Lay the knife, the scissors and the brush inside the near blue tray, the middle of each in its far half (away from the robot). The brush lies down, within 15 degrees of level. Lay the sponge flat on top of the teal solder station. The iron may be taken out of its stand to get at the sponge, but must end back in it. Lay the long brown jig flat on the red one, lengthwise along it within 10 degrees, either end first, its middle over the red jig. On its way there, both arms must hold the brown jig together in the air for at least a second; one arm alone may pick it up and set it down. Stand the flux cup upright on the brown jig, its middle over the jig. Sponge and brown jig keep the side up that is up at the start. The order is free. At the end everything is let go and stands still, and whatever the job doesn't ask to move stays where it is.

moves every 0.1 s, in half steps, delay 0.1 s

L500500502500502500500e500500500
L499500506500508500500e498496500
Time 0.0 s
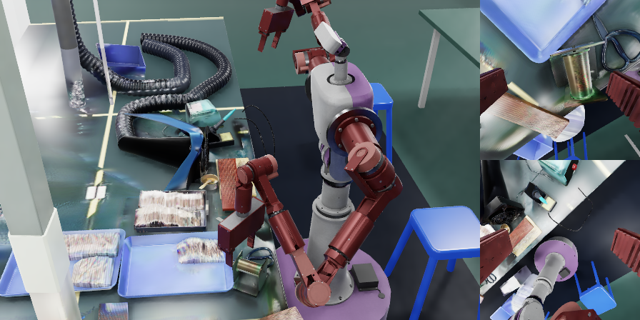C534 R526719766473596499558517580092e570698836 L499790545496600504563500577092e549776495

L499500512500516500500e494492499
L498500516498526500500e492490499
L500502522498532500500e488486499
L499504528498538500500e488484499
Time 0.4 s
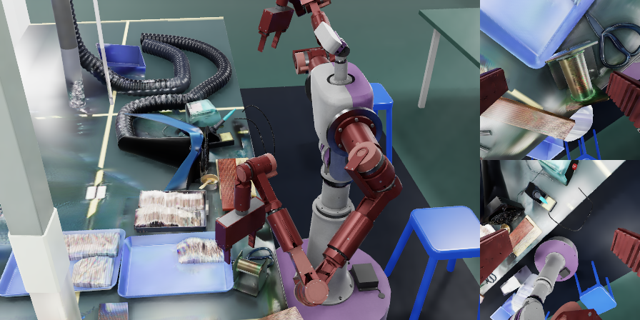C534 R526719766473596499558517580092e570698836 L499791548496600503574501567092e547774495

L499506532498546500500e484482498
L500506534498550500500e482480498
L502506536498554500500e482478500
L506510539496556500500e480474500
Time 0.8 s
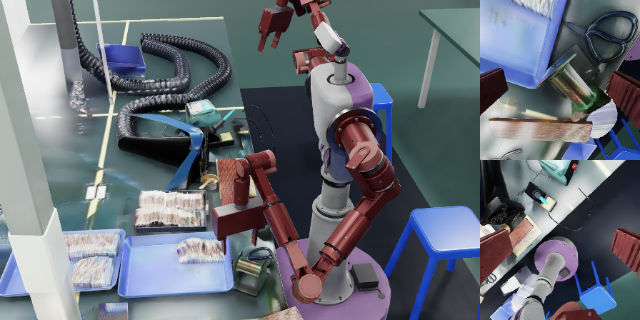C534 R526719766473596499558517580092e570698836 L498793556497600502594502535092e543770495

L508512537496558498500e478472500
L508512535496562496500e478472500
L512514535496562496500e478470500
L515516534498564496500e480470500
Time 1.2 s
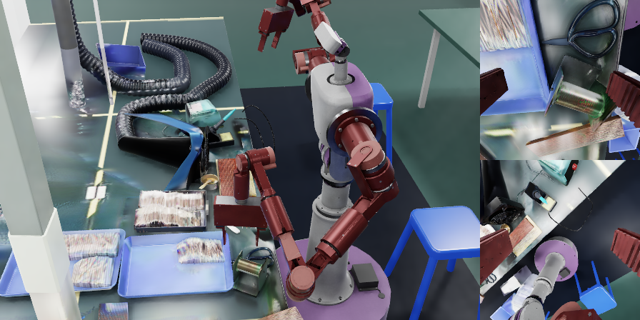C534 R526719766473596499558517580092e570698836 L500796564500600500599500488092e538764496

L517518530499564494500e482470500
L517520528497562494500e480468502
L520520524499560494500e482468502
L522520520499556492500e484470500
